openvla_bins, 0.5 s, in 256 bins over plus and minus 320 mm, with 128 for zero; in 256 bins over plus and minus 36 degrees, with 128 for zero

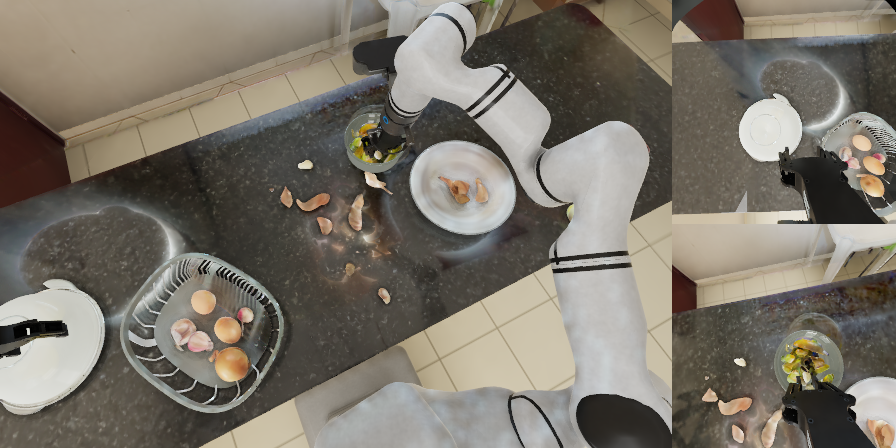R 90 -154 685, -8 16 98, 96 -24 12, 26. L -438 169 473, -7 31 95, 92 -36 18, 61. Camera 645, 0 -36 -93

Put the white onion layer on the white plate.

129 159 105 118 126 98 113 128 128 128 128 128 128 255
